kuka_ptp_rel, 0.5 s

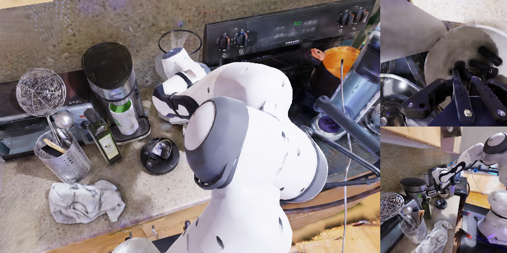R joints 105 -38 -122 -113 -57 110 41, 486 -287 72, -25 -27 -93, 44 82 -36, 14. Camera -12 -60 832, 57 -18 -80, -31 -95 0

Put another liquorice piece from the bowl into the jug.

PTP_REL {A1 -25.28, A2 3.88, A3 21.63, A4 -5.05, A5 13.08, A6 10.69, A7 -17.64}
GRIP(0.4)
